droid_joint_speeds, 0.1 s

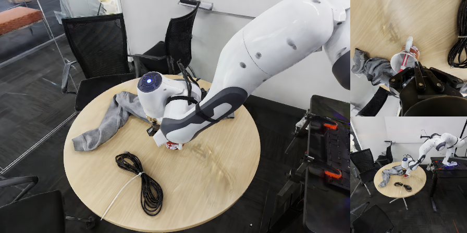R joints 32 69 -24 -78 8 142 51, 693 113 109, 5 -28 -96, 59 78 -20, 6. Camera 412 578 756, 32 -63 -71, -90 -44 -1

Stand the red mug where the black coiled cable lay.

[0.02, 0.00, -0.01, 0.01, 0.02, -0.03, -0.01, 1.00]
